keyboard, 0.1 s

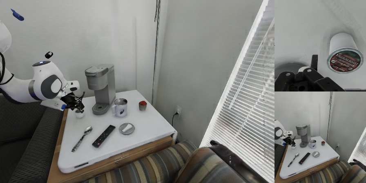R -370 445 586, 12 95 29, -94 2 35, 75. Camera 500, 2 45 89, 100 -3 0

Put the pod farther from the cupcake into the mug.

> x1
